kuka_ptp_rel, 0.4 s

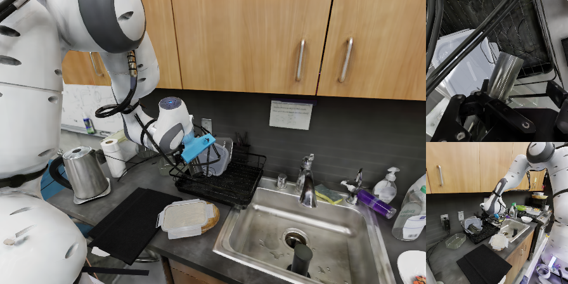R joints -7 23 15 -135 13 185 -69, 614 69 329, 45 11 -89, -79 52 -33, 88. Camera -61 -336 808, 81 36 -46, 38 -93 -6

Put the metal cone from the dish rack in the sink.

PTP_REL {A1 0.57, A2 1.53, A3 0.91, A4 1.70, A5 2.22, A6 1.92, A7 3.45}
GRIP(88.4)
